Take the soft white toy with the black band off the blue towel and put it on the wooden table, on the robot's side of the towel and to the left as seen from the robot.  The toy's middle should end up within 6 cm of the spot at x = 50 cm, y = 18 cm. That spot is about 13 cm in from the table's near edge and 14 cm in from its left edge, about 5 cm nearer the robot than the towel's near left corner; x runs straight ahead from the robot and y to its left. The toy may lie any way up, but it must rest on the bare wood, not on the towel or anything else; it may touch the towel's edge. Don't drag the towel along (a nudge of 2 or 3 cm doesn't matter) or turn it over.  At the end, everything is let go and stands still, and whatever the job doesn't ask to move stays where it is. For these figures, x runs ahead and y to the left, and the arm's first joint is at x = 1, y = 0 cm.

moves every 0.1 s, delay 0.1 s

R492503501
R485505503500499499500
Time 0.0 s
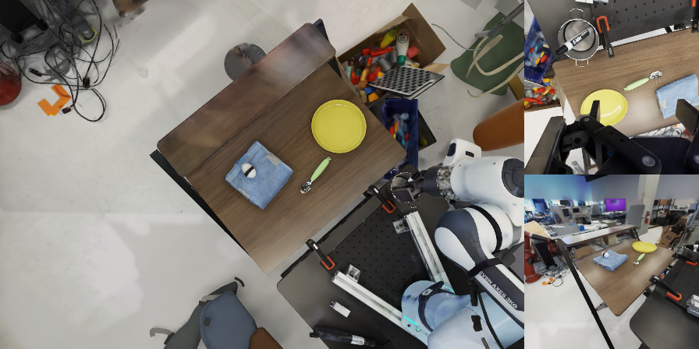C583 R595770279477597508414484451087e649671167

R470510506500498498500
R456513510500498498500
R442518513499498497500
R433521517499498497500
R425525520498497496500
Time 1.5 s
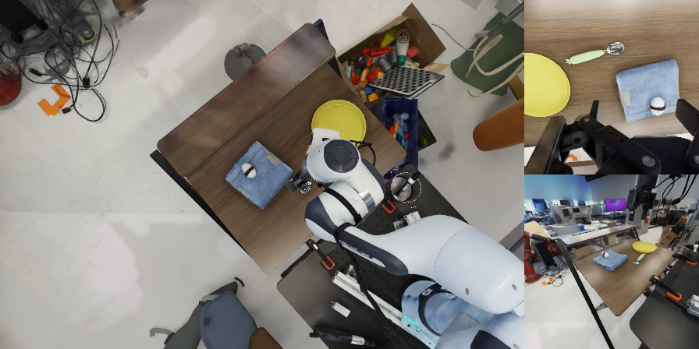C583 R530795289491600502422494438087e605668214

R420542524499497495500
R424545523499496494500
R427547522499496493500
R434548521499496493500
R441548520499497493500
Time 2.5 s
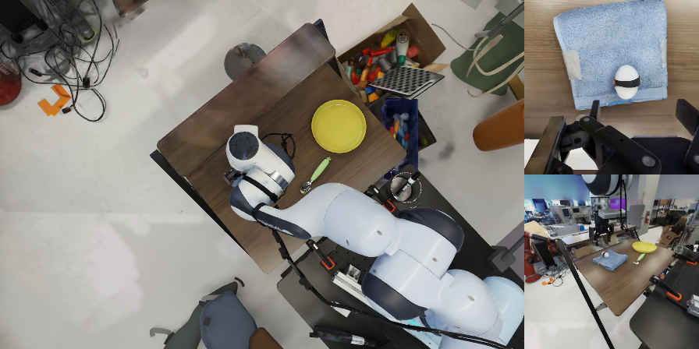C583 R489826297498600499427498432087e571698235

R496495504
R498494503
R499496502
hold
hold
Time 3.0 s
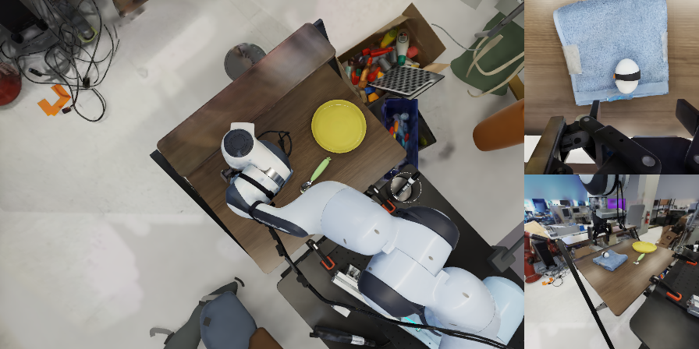C583 R488825299499600500426499432087e570700235

R500503499
R500502499
hold
hold
hold
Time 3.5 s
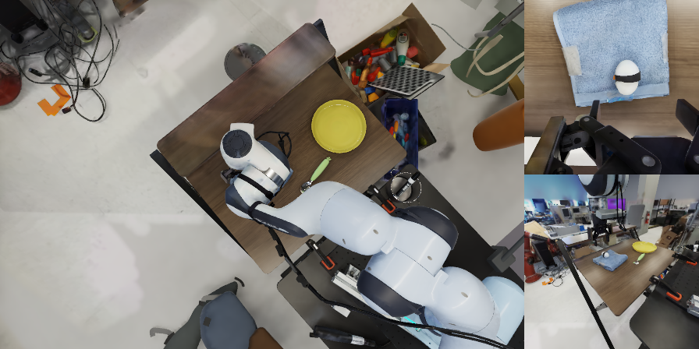C583 R488825299500600500426500432087e570701235

hold
R504507498500499501500
R507515495500498501500
R510528494501497501500
R511539493501495501500
R509541495501495502500
R506539497501495502500
R503529499501496503500
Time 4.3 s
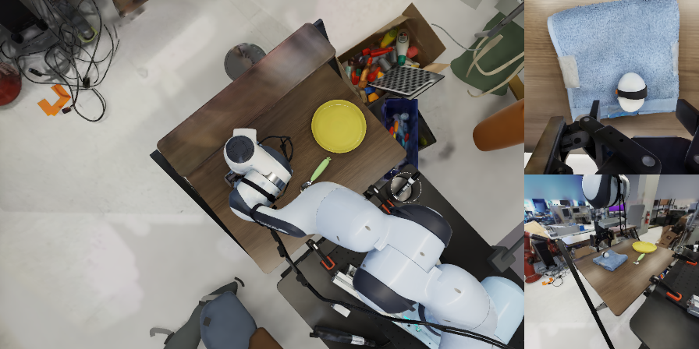C583 R490836297502600499427501431087e568704236

R501521501501496503500
R500511502501497503500
R500505502501497503500
R499502503501497503460
R499501503501497503460
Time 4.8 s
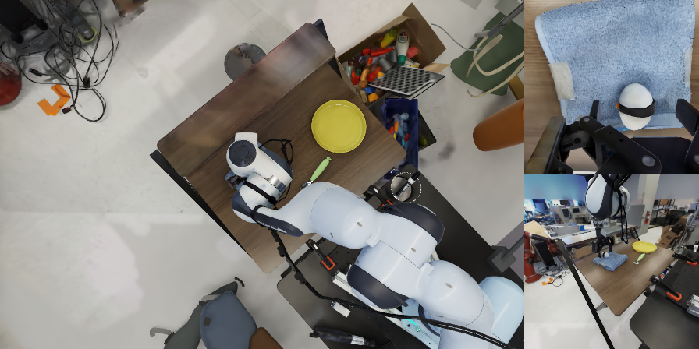C583 R491842296502600500428501431085e566708238

R500501502501497502460
R500501502501497502460
R501501502500498502460
R502501501500498502460
R502501499500499501460
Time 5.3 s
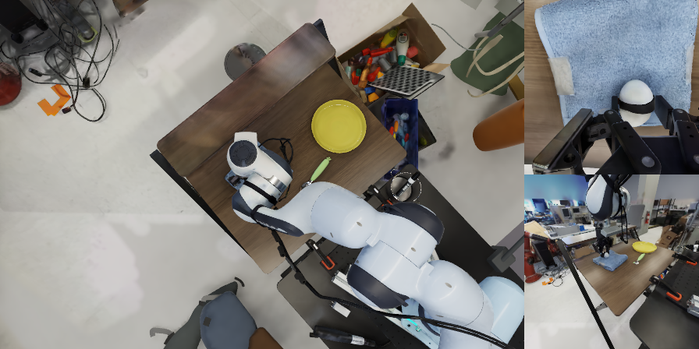C583 R491842297500600501429500429042e567708238

R502500498499500501463
R501500497499500500472
R501499497499501500471
R500498498499501500471
R500498498
R500498498
R500498499
R501498499
R501498499
R501498499
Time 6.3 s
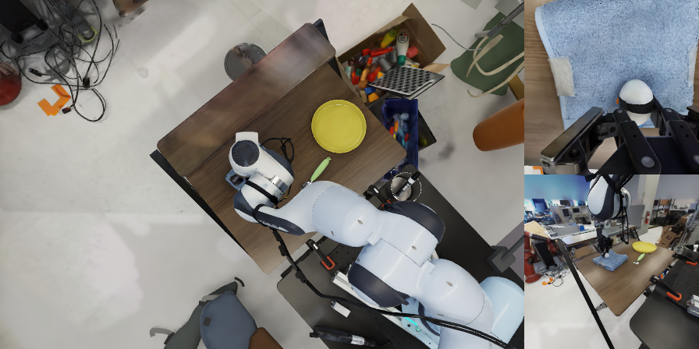C583 R491843297499600500430500429029e567708238

R501498499
R501498499
R501499499
R501499498
hold
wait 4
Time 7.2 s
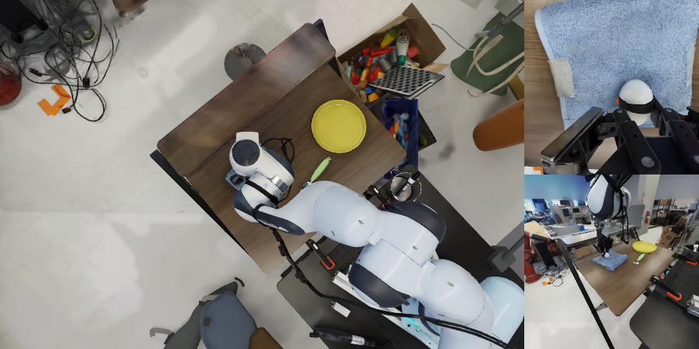C583 R491843297499600500429499429029e567707238

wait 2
R500492499
R501483498
R506472489
R512464480
R522464462
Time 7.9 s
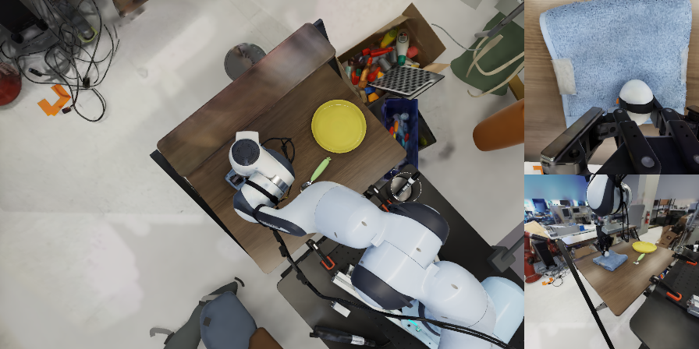C583 R491839296499600499430499429029e569704237

R530467448
R536478437
R538488432502501500490
R539504434503501501490
R538516437503501501490
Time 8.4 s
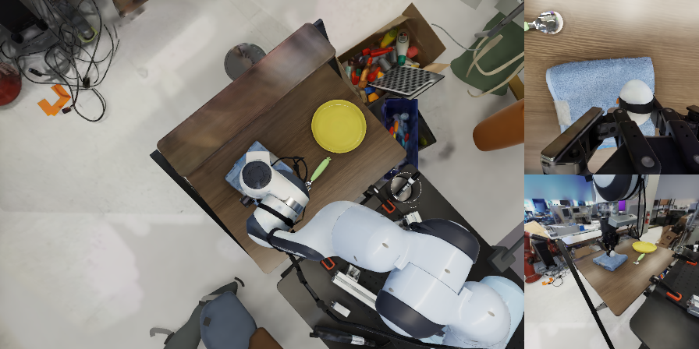C583 R501830276501600497431499428029e575690228

R531527451503502502490
R524533463504502502490
R513533480504501502490
R505532491504501502490
R497528500504501502490
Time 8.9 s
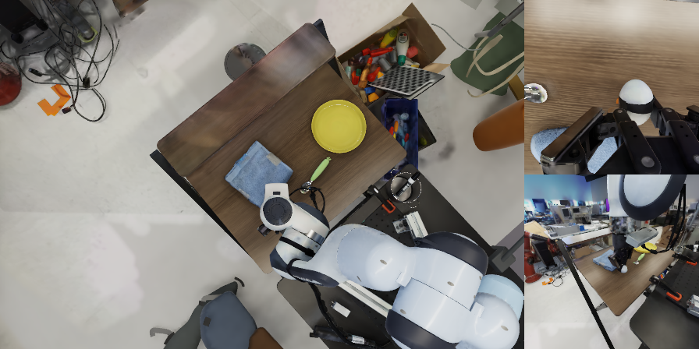C583 R514840257502600497430499429029e576686223

R493525506504501502490
R491519508504501502490
R489513509504500502490
R488508510504500502490
R488506510504500502490
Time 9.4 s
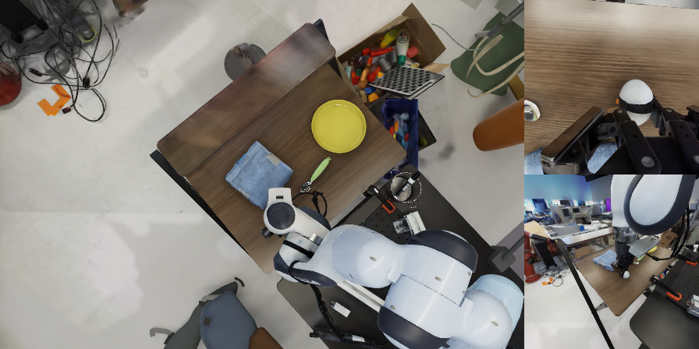C583 R516846256503600497430500429029e574688224

R488505511504500502490
R488505511504500502490
R489506509503500502490
R492506507
R495505504
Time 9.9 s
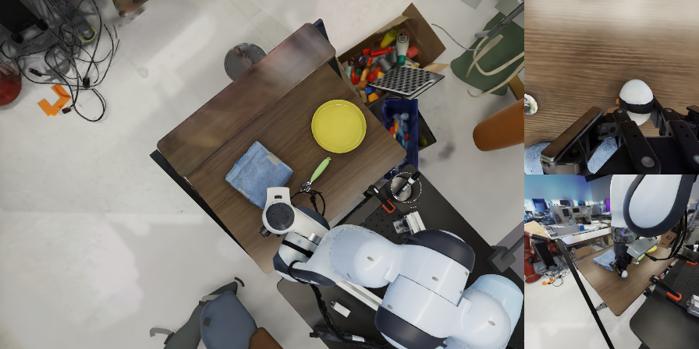C583 R513846257501600499430500429029e573689224

R498503503
hold
hold
R501497499
R501498499
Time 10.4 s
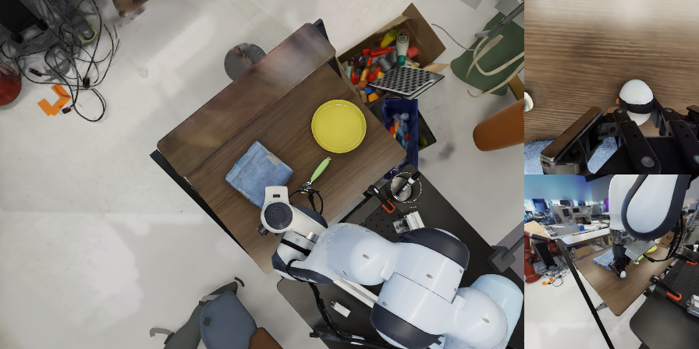C583 R512847259500600500430500429029e572691224

R502498499
R502498499
R502498499
R502498499
R502498499
R502498499
R502498499
R502498499
R502498499
R502498499
R502498499
R502498499
R501499499
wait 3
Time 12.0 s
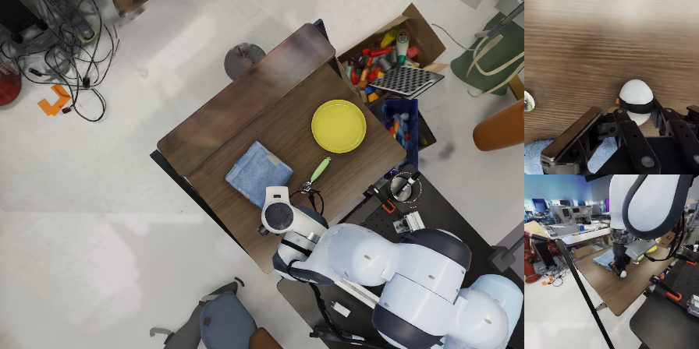C583 R513847258500600500430500429029e572690224

R500500500500500500540
R500500500500500500540
R500499500500500500540
R500498500500500500540
R500489500500500500540
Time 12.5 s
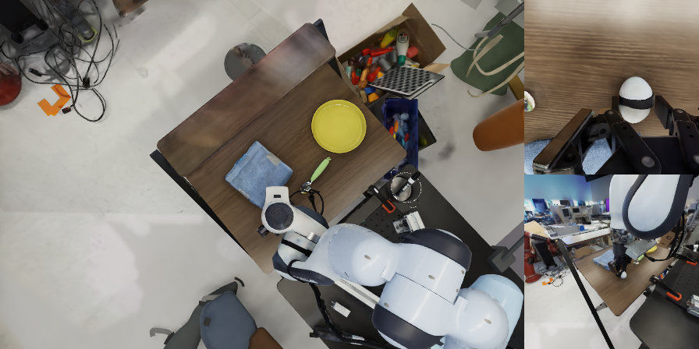C583 R513847258500600500430500429050e572690224

R500481500500500500532
R501466499500500499523
R502453498499500499514
R503444498499500498506
R504440497
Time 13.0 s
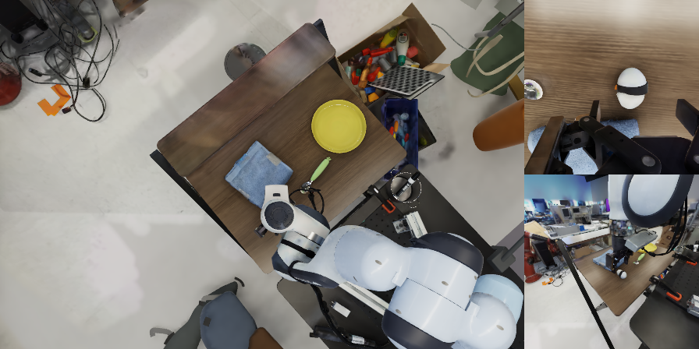C583 R511839259499600501430500429087e576685222

R505447496
R506455495
R506472495
R505486495
R503496496
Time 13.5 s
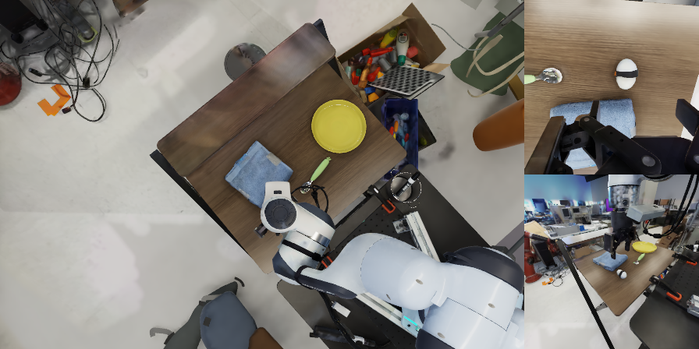C583 R512821259499600500429500429087e586676217

R502501497
R500502498
R499501499
R498501499
R497501500
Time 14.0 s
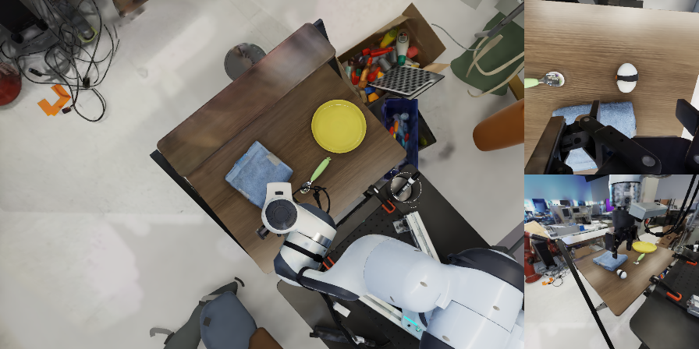C583 R513821258501600500429500429087e587675216

R498500501
R498500502
R498501502
R498500502
R498500502
R498501502
R499501502
R499501502
R500501501
R500502501
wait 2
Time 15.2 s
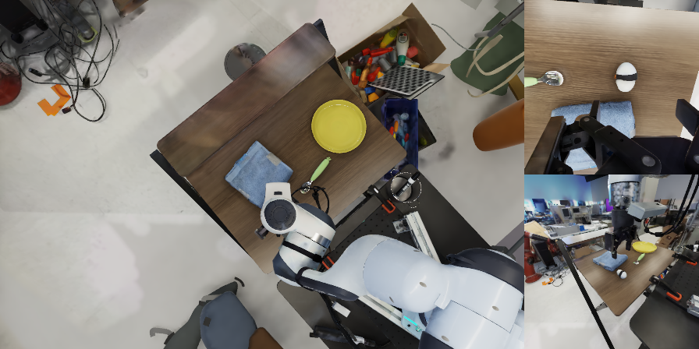C583 R513821258501600500430500429087e587676216

hold
hold
hold
hold
hold
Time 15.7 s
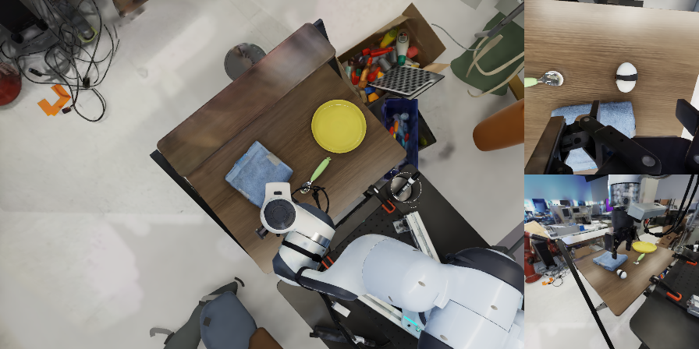C583 R513821258501600500430501429087e587676216

hold
hold
hold
hold
hold
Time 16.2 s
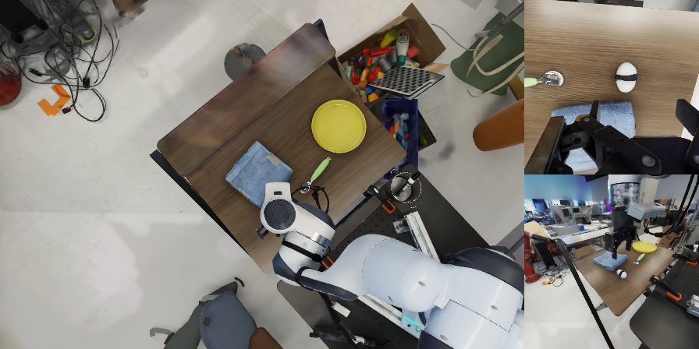C583 R513821258501600500430501429087e587676216

hold
hold
hold
hold
hold
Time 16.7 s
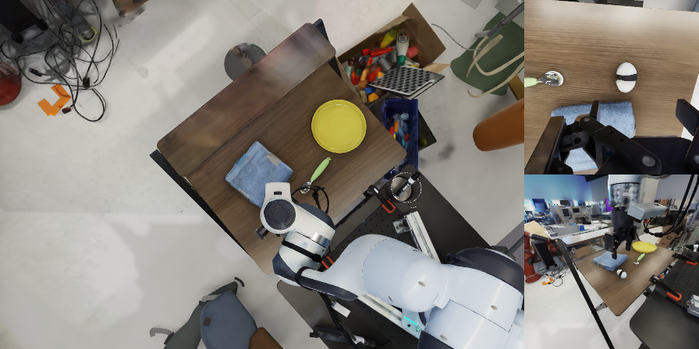C583 R513821258501600500430501429087e587676216

done
